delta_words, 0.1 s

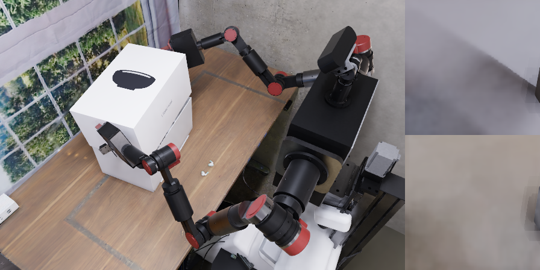R -163 833 1112, -93 38 0, 38 92 -11, 63. L -327 855 728, -62 36 70, -39 -91 11, 62. Camera 1190, 0 76 65, 100 0 0

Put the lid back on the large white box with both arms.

R right 5 near 4 tipnear 1 close 1 L right 10 up 1 away 7 cw 1 close 1
